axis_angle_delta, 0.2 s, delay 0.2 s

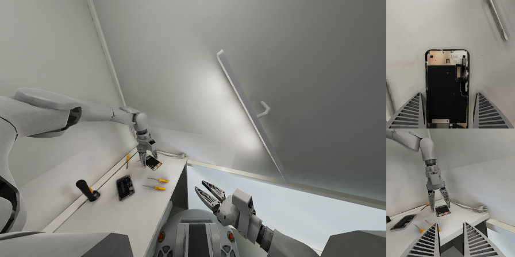R 173 -12 120, 70 70 -15, 68 -71 -17, 40. L 424 323 15, 0 0 -100, -82 58 0, 87. Base. Camera -118 27 597, 86 -1 -51, 0 -100 0

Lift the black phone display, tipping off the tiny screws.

right position: 0.0 0.0 0.0; rotation: -0.76 -0.23 -0.60 0.1; gripper: 4.0
left position: 0.0 0.1 0.0; gripper: 7.4
base: 0.0 0.0 0.0
